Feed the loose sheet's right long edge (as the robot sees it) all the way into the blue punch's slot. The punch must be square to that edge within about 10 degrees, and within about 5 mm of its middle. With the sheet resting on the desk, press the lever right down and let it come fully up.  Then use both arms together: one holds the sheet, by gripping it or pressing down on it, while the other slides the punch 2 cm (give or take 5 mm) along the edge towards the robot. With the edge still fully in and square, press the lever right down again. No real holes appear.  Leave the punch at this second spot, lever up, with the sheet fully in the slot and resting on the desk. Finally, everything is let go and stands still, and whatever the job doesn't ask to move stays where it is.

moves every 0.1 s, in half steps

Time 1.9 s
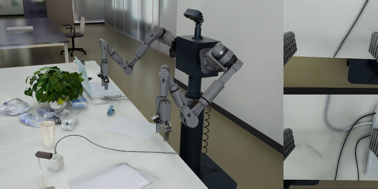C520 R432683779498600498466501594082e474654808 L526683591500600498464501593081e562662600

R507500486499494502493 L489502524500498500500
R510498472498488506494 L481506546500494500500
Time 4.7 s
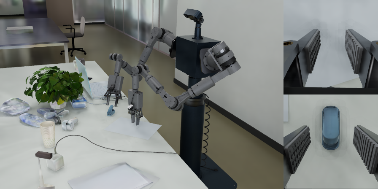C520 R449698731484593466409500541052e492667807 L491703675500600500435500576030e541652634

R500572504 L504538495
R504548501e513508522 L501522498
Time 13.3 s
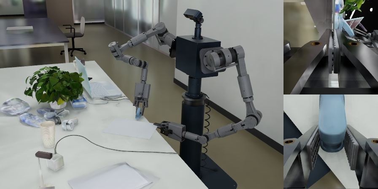C520 R496706717488593465405500531027e457623799 L521710687421500561500400500001e643670613

hold
hold
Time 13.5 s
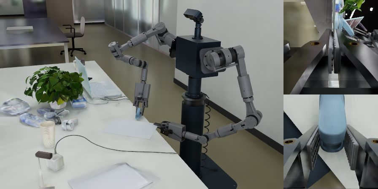C520 R496706717488593465405500531027e457623799 L521710688421500561500400500001e643670613

hold
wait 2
L500492500
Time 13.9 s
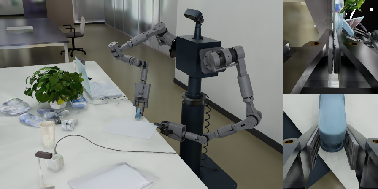C520 R496706717488593465405500531027e457623799 L521709688421500561500400500001e643669613

L500484500
L500480500
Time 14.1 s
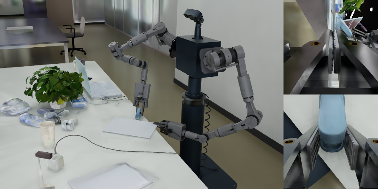C520 R496706717488593465405500531027e457623799 L520708688421500561500400500001e644669612

L501482498
L501490498
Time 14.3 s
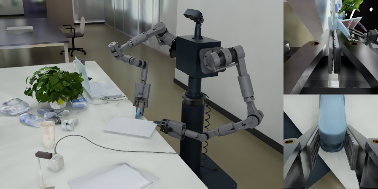C520 R496706717488593465405500531027e457623799 L520706687421500561500400500001e644669612

hold
hold
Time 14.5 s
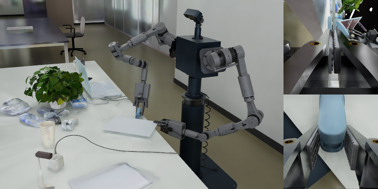C520 R496706717488593465405500531027e457622799 L520706687421500561500400500001e645669612

hold
R499498491
R498498482
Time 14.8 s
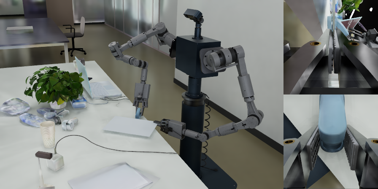C520 R496706716488593466405500532027e457622798 L521706687421500561500400500001e645669612

R498498478
R496498477
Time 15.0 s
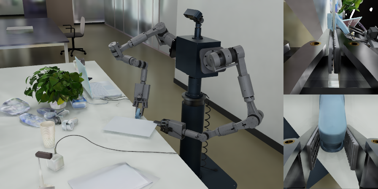C520 R496706714488593466405500532027e457622797 L521706687421500561500400500001e645669612

R495498479
R495500479e498484482
